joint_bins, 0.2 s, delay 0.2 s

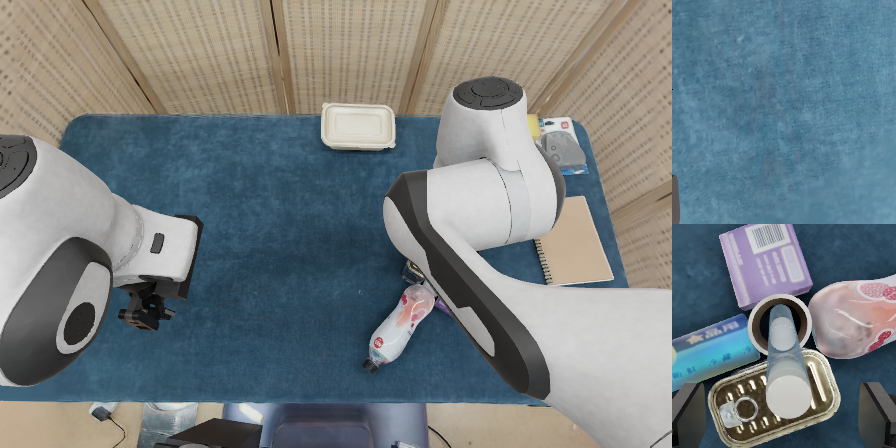R joints -4 2 18 -125 -8 114 108, 476 -163 227, -17 -17 -97, -71 71 0, 61. L joints 1 -40 1 -153 -1 112 44, 330 259 307, -2 -2 -100, -100 -5 2, 85. Camera 244 16 866, 35 3 -94, 14 -99 1

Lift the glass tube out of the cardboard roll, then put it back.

128 130 127 121 126 137 129 149 128 128 128 128 128 128 128 255
